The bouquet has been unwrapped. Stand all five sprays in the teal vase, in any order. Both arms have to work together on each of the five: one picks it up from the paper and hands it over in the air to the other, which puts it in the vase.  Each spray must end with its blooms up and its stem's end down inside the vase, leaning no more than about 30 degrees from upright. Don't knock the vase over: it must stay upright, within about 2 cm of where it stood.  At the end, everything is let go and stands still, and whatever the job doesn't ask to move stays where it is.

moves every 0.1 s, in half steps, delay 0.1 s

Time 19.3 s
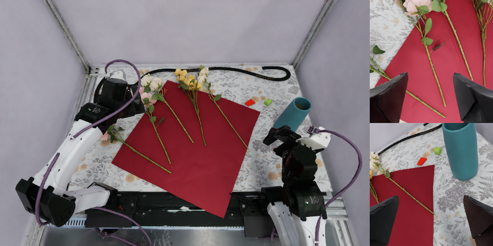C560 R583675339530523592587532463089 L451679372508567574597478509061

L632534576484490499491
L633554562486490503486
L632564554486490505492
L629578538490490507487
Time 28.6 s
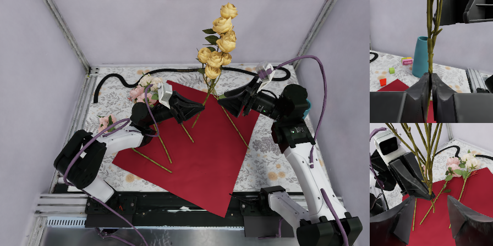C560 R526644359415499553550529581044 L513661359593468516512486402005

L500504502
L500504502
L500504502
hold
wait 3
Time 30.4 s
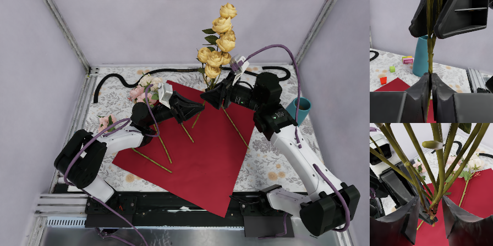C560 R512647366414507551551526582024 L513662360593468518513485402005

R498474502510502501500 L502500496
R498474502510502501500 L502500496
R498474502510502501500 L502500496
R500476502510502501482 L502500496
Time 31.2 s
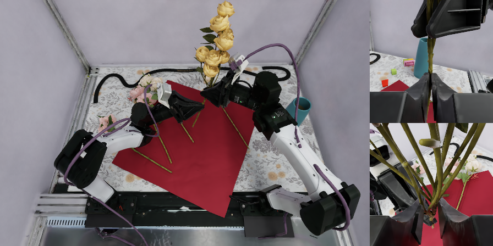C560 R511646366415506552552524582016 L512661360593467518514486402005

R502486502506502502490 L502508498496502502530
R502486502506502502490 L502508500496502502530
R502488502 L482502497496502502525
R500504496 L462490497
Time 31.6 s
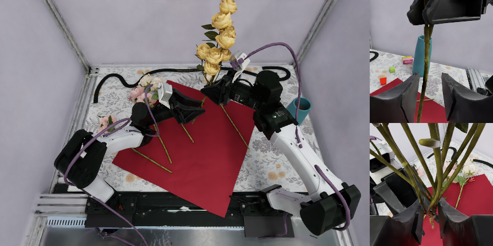C560 R512643367416503554553521582016 L513662360593469516512485402033

R497516492494496498490 L442484502492496499500
R497518492494496498490 L428472505486494497500
R513512491494498498490 L443482514462490499500
R531508490494500498490 L464504527440486501500
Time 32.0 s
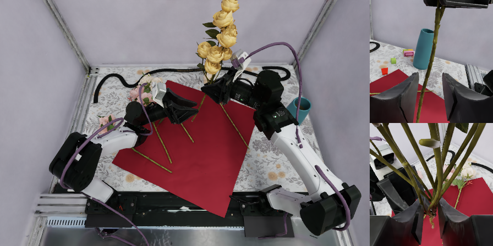C560 R512642368416502554553520582016 L505664361594472520515478403034

R566492495494508496490 L481540536418480504500
R592484501490518495490 L484562547406472507500
R616472517487534493490 L478570552402462509500
R627456528487544493490 L474570548404458509500
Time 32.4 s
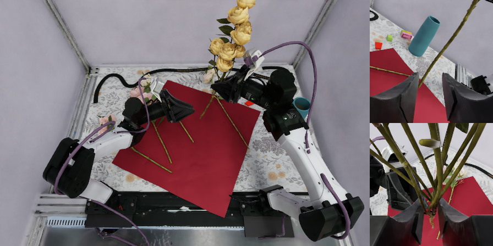C560 R520639368419501559558519579016 L503670363594485531520451415034

R633456536485554491490 L467568541409452511500
R640464544483560491490 L463568535413450513500
R646478547479566492490 L456568525417446514500
R652492551475572492490 L451566518421444516500
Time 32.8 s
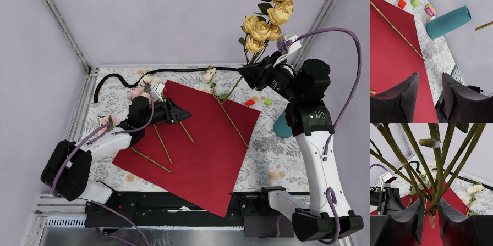C560 R543624373440501580579516560016 L499688367585520549542418461034

R660502548471574492490 L442568504423440522500
R666506542471576492490 L435570495428438526500
R673508531473576490490 L424568480430436531500
R674512523473576490490 L417570468434436535500
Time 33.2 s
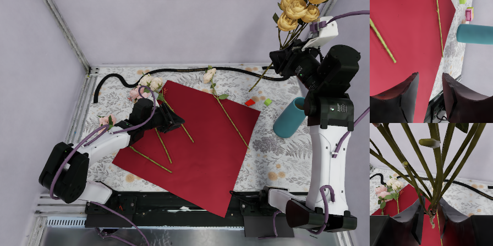C560 R567617379472506596595515527016 L490704366565553554558419510034

R675520513473572490490 L406566453439436541500
R677522507473570492490 L395564444443436546500
R679532500475564494490 L382556429448436554500
R676534499477560494490 L372546422453436562500
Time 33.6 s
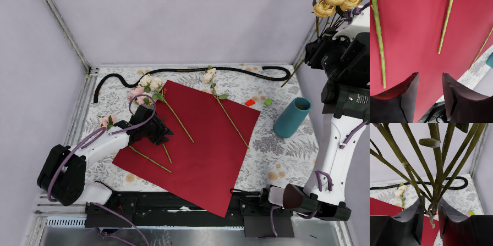C560 R593614381509513599599510490016 L477718357536583543564444552034

R660544498480546496490 L367534418459442565500
R643544501482534497490 L363526418465446567500
R605542504486520499490 L387518436478458556500
R575534506492510501490 L412514457489470545500
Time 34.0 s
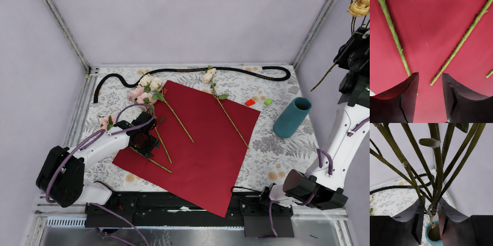C560 R618618380534519592593505465016 L460726343500597524559480578034

R537522507 L444504478498482530500
R517512509 L463502491504490520500
R507512512 L476498498505494514500
R507514512 L482498499505496510500
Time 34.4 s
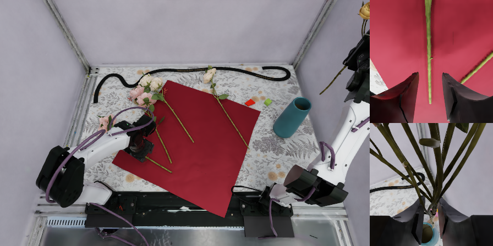C560 R625620380538521590592504461016 L453728340487597519554490584034

R507514512 L484496501507498510500
R507514512 L486496501507498510500
R507516510 L488496503505498508500
R507516510 L492496503
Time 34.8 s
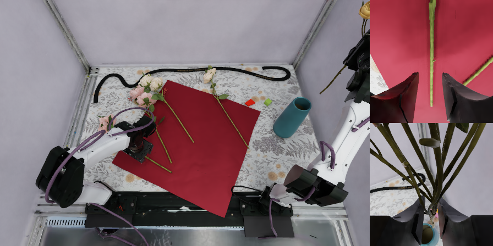C560 R625619380537520591592504462016 L452728339484597520553491584034

R504514506 L494498502
R502508502
hold
hold
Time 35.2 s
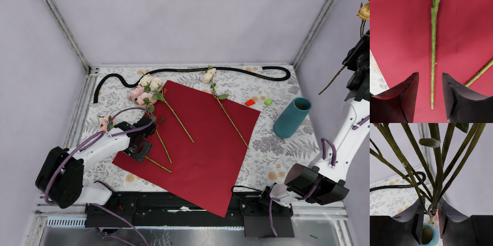C560 R625622381536522591592505462016 L451728339482596521553491585034

R498496498
R498496498
R498496498
R498496498
hold
hold
R498496498
R498496498
R500496498
R500496498
R500496498
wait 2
R488506505496500502490 L506514506
R475514512492500507490 L509526509
R467528515489500509490 L509546511
R461544519485500513490 L507562510
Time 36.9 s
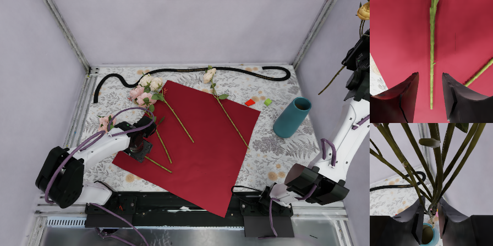C560 R624621382536522591592504462016 L451728340482596522553491584034

R475562512487502513490 L504562504498500500494
R486576507489504511490 L504552504500502500494
R494584502491504509490 L506540506502502498493
R492564501498504504490 L504538506
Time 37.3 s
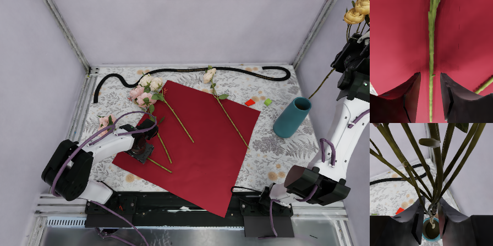C560 R620630383534530589592506462016 L452735341482596521553492585028

R490538501506502502490 L502534502
R488528501510500499490 L500530498
R490532503510500499490 L500526496
R490540505508500499490 L500528496
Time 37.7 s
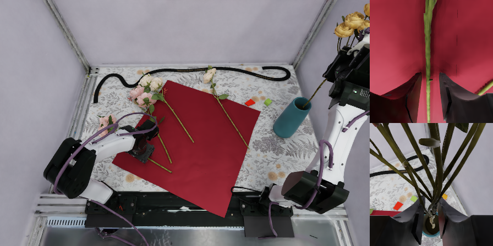C560 R619640382535532588592506461016 L452737341482596522553491584026

R490560507506500502490 L500528496
R492574507504500504490 L500530496
R494596506503500510490 L500530498
R497606508501500516490 L498530496
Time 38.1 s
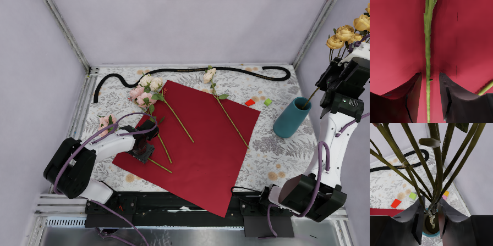C560 R619651382534534588592507461016 L452737341482596522553490584026

R497610508503500516490 L500528496498500500483
R497610508505498514490 L500528496498500500483
R492590507509498507490 L502526500500500500479
R494566504510498503490 L505524508504500498490
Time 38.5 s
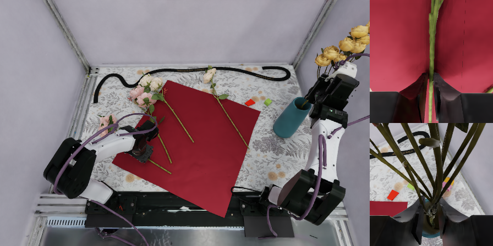C560 R618669382532540586591512460016 L451737340481596520553493584010

R494538506514498499490 L507524510504500498495
R494524506514498499490 L507522510
R492510507512498499490 L507522510
R492500505510498501490 L505522510
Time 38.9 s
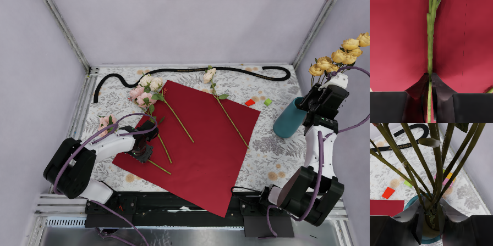C560 R618681382532539586591513460016 L451737340481596520553493584005

R494496502508498501514 L507522510
R494500498 L507522510
R492504499502498502511 L507522510
R490508497 L505522510
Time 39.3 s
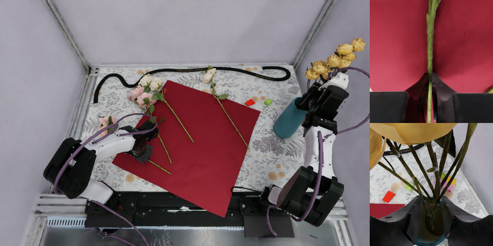C560 R618680383532536588591513461028 L451737340481596520553493584005

R492508497 L507522510
R496508496 L507522510
R498506498 L507522510
R498504500 L507522510
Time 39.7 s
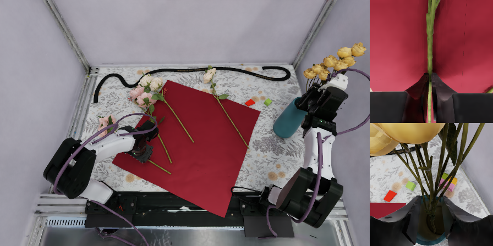C560 R617680382532536588591514461028 L451737340481596520553493584005

R500504500 L505522510
R500504500 L507522510
R502504500 L507522510
L507522510
L507522510
L505522510
L507522510
L505522510
L507522510
L507522510
L507522510
L507522510
L507522510
L505522510
L505522510
L507522510
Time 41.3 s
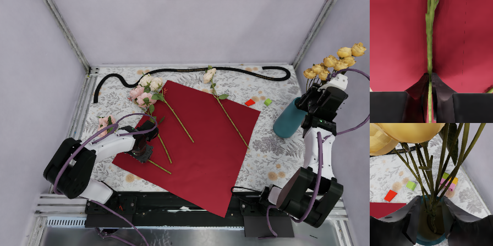C560 R617680383531536588591515461028 L451737340481596520553493584005

L507522510
L507522510
R493498481 L505502508
R485496463 L504482506
R473494438 L511448515
R464488417 L518416525504502496496
R453488385 L548380547509510485496
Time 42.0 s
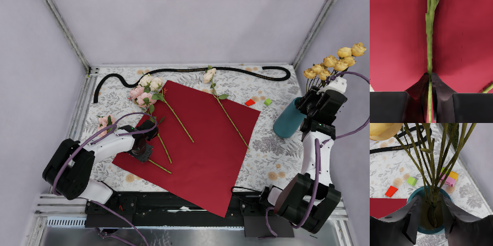C560 R615681380531536588591515462028 L451736340481596520553493584005

R443492362 L564364553512520479496
R415512362486494503500 L590374555518540469496
R390532372472488506500 L609386560523554462496
R376562375449472510500 L623404559533568457496
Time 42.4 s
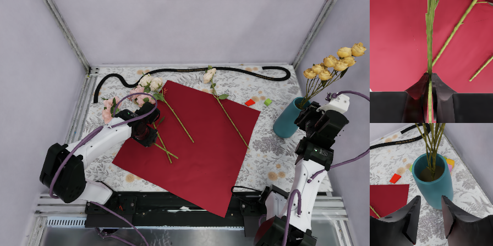C560 R606674358533531589591514462028 L462714351496595531558477579005

R372586367429460511500 L637408566543576453496
R380574353421448510500 L644412569554582452496
R372546345427434510500 L648406571564584451496
R363510356441418517500 L644402567575584454496
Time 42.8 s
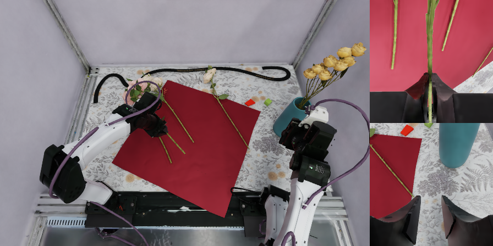C560 R590681344517552584596510474028 L475705357521589540570458558005

R354488369454408522500 L641396563581582456496
R357454413476400528500 L630398552587580459496
R362430450492398533500 L620400543589578461496
R379408511513400535506 L606406528594574465496
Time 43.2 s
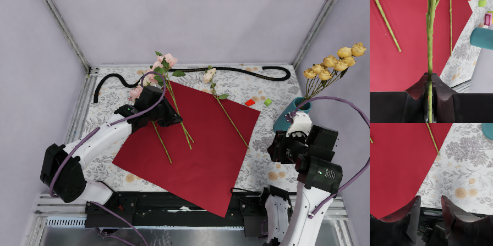C560 R570677327479569569598515514028 L493691366556564552571430509005

R388394555531404536506 L598406517598572466496
R397392594545414533507 L586406501604568468496
R401392618556424530500 L580400492608564470496
R392394631562438529505 L569398479612560469496
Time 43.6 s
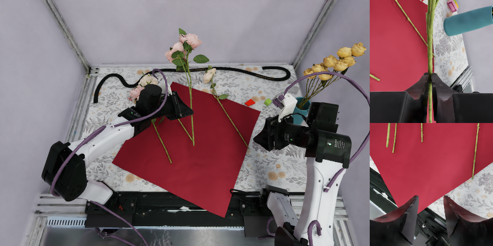C560 R555665336441558556579526556034 L504683368578536551558427463005

R384392633565448531500 L558396472616556469496
R370396610555464536505 L545404462614550471496
R366398586545478541500 L535412455610546474496
R388412551531490540505 L527426456595536477496
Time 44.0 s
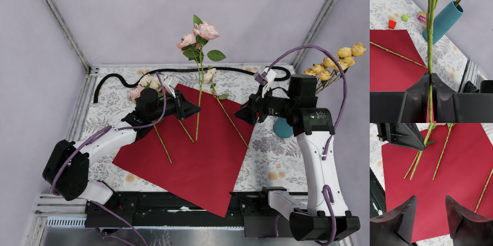C560 R537655355421537548558520579040 L510673366591507540537447424005

R414426529521500537500 L519438460579528480496
R456448523512506527500 L514454471557520486496
R479466516507508517500 L510470479539514489496
R495474508505506510500 L509482485525510492496
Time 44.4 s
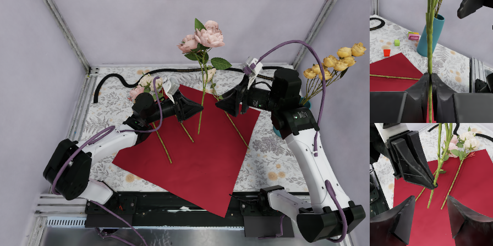C560 R524647359414521547551521584043 L512666362595490529525471408005

R498484504504504506500 L509490487518508495496
R498488500504504504500 L507496489514506495496
R498490500 L507498489514506497496
R498492498 L507498491512504497496
